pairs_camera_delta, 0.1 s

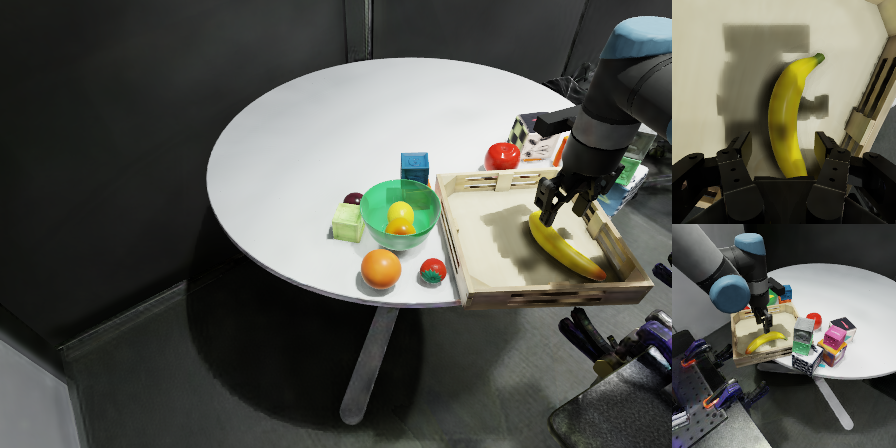R 388 -19 665, 8 70 71, 95 -27 16, 56. Camera 587, -8 -70 -71

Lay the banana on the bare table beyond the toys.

position x=+4 y=+33 z=+26 rotation rx=-0.1 ry=-1.1 rz=-1.1
